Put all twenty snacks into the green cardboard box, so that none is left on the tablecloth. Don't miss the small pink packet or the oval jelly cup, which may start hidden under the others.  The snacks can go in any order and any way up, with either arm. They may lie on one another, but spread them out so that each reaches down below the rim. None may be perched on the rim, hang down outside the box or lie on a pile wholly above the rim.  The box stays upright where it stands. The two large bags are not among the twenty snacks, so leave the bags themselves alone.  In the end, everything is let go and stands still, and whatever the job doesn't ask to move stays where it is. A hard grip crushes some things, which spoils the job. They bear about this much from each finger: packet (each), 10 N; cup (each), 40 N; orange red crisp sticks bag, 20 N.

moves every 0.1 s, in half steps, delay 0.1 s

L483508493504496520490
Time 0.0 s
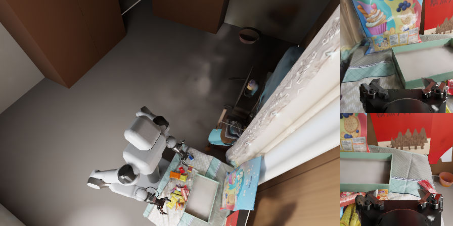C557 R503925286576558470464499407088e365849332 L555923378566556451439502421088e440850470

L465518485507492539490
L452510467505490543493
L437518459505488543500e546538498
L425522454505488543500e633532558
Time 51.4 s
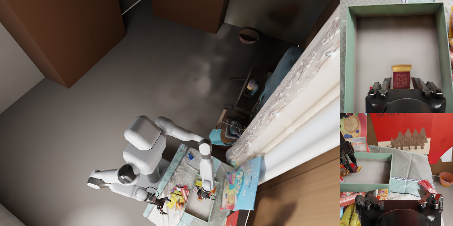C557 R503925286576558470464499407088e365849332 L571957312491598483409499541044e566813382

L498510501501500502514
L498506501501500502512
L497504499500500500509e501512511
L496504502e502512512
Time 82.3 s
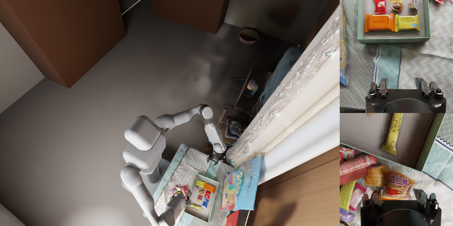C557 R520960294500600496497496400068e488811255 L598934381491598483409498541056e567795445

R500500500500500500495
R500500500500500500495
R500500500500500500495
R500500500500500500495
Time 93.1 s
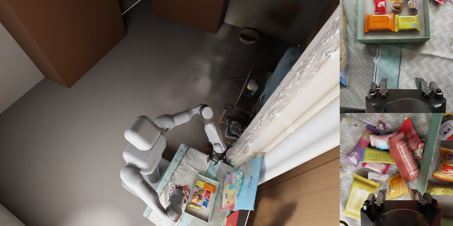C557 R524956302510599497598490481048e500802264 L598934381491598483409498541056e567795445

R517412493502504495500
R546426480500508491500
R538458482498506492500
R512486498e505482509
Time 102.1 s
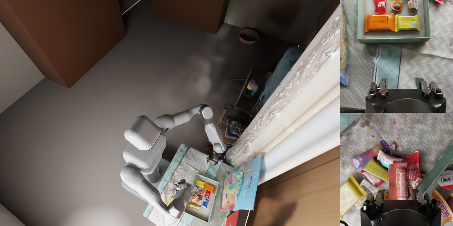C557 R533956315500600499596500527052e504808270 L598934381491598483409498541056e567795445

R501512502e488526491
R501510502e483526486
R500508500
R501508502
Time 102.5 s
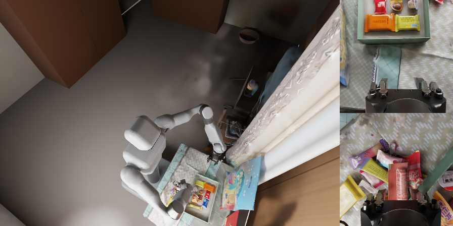C557 R533958316500600499596500527052e503812269 L598934381491598483409498541056e567795445

R500506500
R499506503
R501504502e489516492
R501504502e487518489
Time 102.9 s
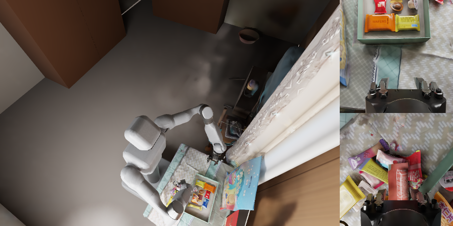C557 R533959316500600499596500527052e502813269 L598934381491598483409498541056e567795445

R500504500
R501504502
R500504500
R501504502
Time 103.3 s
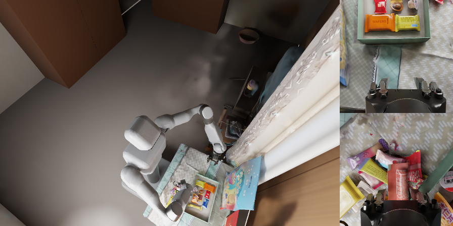C557 R533960315500600499596500527052e501815268 L598934381491598483409498541056e567795445

R501504502e490514494
R501504502e489516492
R498504501
R500504500
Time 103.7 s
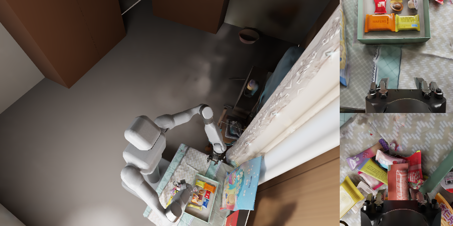C557 R533961316500600499596500527052e500817267 L598934381491598483409498541056e567795445

hold
R500504500
R502504499
R501504502e490514494
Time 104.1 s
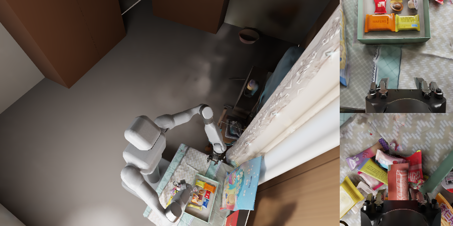C557 R533961315500600499596500527052e499818267 L598934381491598483409498541056e567795445

R501504502e490516494
R498504501
R502504499
hold
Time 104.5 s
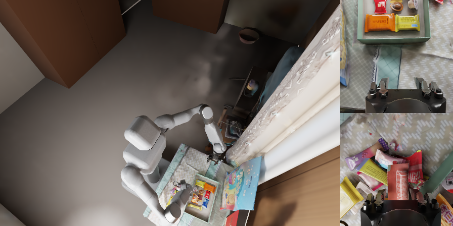C557 R533962316500600499596500527052e498820266 L598934381491598483409498541056e567795445

hold
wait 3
R499500503500500500495
R499500503500500500495
R500500500500500500495
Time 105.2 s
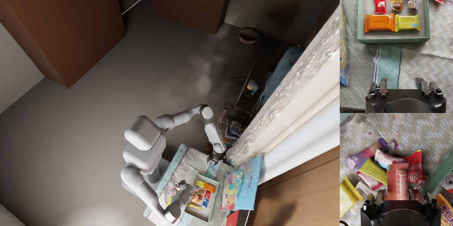C557 R533962316500600499596500527050e498820266 L598934381491598483409498541056e567795445

R500500500500500500495
R500500500500500500495
R500500500500500500495
hold
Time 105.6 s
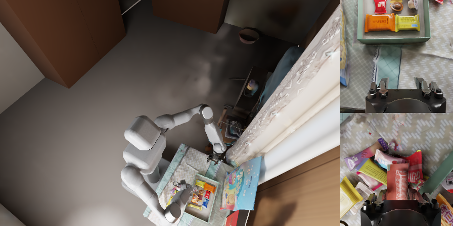C557 R533962316500600499596500527043e498820266 L598934381491598483409498541056e567795445

hold
hold
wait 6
R500500500500500500505
R500500500500500500505
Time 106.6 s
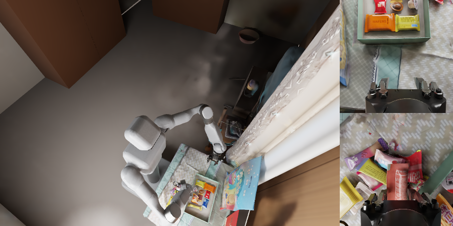C557 R533962316500600499596500527042e498820266 L598934381491598483409498541056e567795445

R500500500500500500496
R500500500500500500495
R500500500500500500495
hold
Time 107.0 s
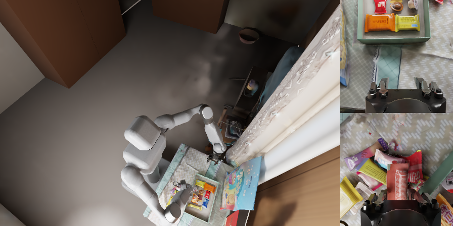C557 R533962316500600499596500527041e498820266 L598934381491598483409498541056e567795445

hold
hold
R495480503
R491460505
R487428505
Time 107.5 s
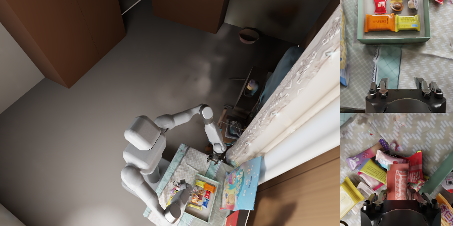C557 R532960316500600499596500527040e498818265 L598934381491598483409498541056e567795445

R483408507502502499500
R510410490507514492500e454450448
R536422469512524484500
R528458471508518489500
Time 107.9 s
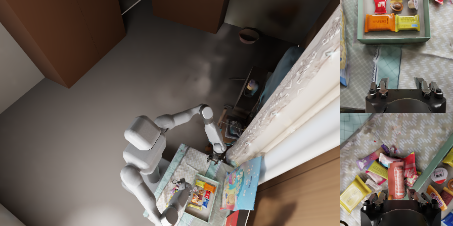C557 R533944314504600502598496521039e493809258 L598934381491598483409498541056e567795445

R508486493503506496500
R497498506
hold
hold
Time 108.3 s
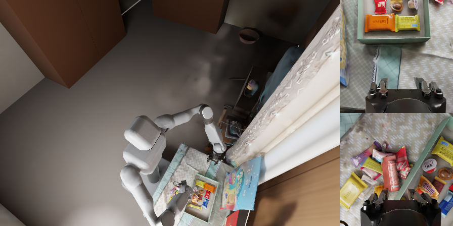C557 R535940312507600504599492515039e487807253 L598934381491598483409498541056e567795445

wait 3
R476498490505520497537
R454496482511542494537
R413500470510550501526
R393498469507548505508
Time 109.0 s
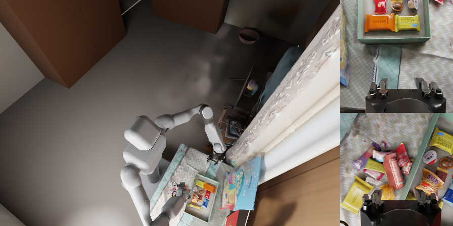C557 R529940308511599506599490494071e478808248 L598934381491598483409498541056e567795445

R386508466501548511500
R387518463497548515500
R421542463491538516500
R443566474491534516500e550516525
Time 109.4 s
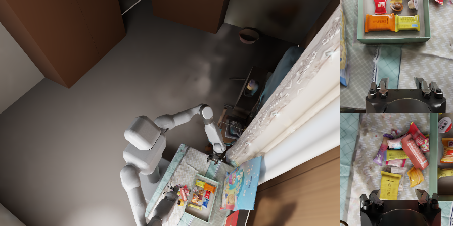C557 R507943302504600504591497459075e471804244 L598934381491598483409498541056e567795445

R478562485493518508500
R492550489
R502532495
R503522496e542492523
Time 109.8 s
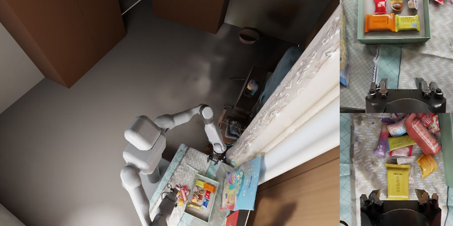C557 R502953300499600500586501449075e478807248 L598934381491598483409498541056e567795445

R503512496e539484522
R504504491
R502500492
R503500496
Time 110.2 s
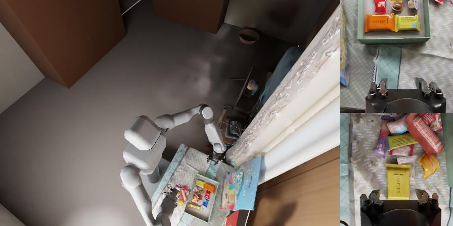C557 R502956299499600500586501449075e483807251 L598934381491598483409498541056e567795445

hold
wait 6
R499506498495500491495
R496512497491500482495
R485522506495500491500e518516513
